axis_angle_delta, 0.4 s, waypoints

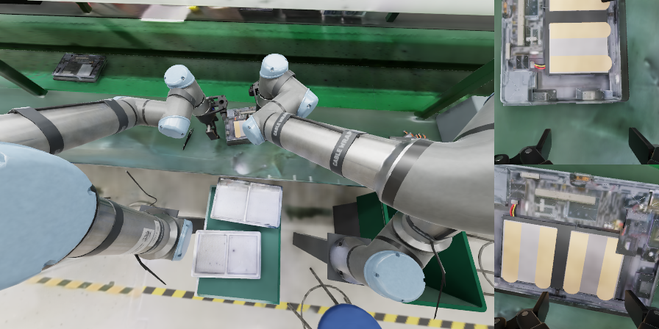R 484 5 61, -6 5 -100, 42 -90 -7, 88. L 448 201 62, 5 -17 -99, -97 -26 0, 88. Camera 82 -3 742, 31 7 -95, 14 -99 -3

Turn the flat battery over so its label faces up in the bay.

right position: 1.0 -0.1 -1.2; rotation: -0.69 0.72 0.02 0.1
left position: 1.3 -0.8 -1.5; rotation: 0.05 -0.13 0.99 0.5
